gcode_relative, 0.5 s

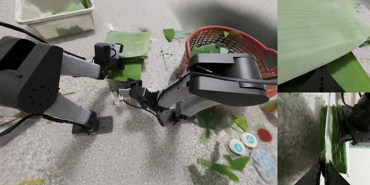R 217 21 79, 88 35 -32, 36 -4 93, 9. L 358 38 86, 64 -57 -52, -50 -82 29, 0. Camera -64 24 561, 38 -9 -92, -12 -99 5

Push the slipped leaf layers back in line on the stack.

T1 G91 G1 X-6.5 Y-0.5 Z0.4 A0.3 B0.2 C-0.7 S0.0
T2 G91 G1 X2.8 Y5.2 Z-1.3 A0.5 B-0.4 C1.0 S0.0
